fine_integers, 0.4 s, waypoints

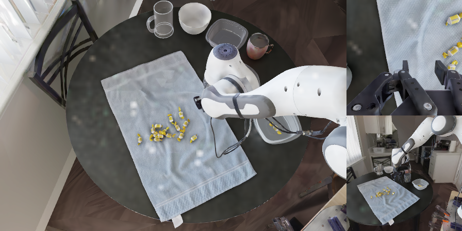R 666 -68 110, 2 -1 -100, 38 92 0, 43. Camera 329 394 1116, 35 -29 -89, -64 -77 0
66610,-6802,10973,6080,30593,-23,4255

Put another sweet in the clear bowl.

75308,-62,4129,6561,30685,-19,4207
